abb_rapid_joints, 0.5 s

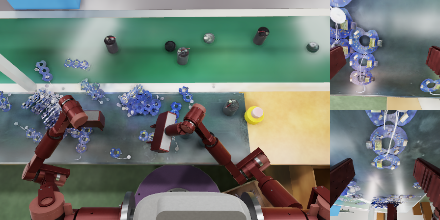R joints 131 -103 -127 -91 33 102 158, 339 134 44, 12 49 -86, -98 21 -1, 69. L joints 50 61 -58 -114 -55 128 -51, 368 410 60, -4 2 -100, 1 -100 -2, 92. Camera 76 56 1126, 33 1 -94, 0 -100 -2
T_ROB_R: MoveAbsJ [131.5,-103.2,-127.2,-90.6,33.5,101.8,157.6], vmax, fine, tool0;
T_ROB_R: g_MoveTo 68.7;
T_ROB_L: MoveAbsJ [50.4,60.7,-58.1,-113.9,-55.2,128.1,-51.0], vmax, fine, tool0;
T_ROB_L: g_MoveTo 92.0;

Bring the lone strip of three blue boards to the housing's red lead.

T_ROB_R: MoveAbsJ [127.5,-103.6,-126.0,-89.9,30.5,100.0,154.2], vmax, fine, tool0;
T_ROB_R: g_MoveTo 66.3;
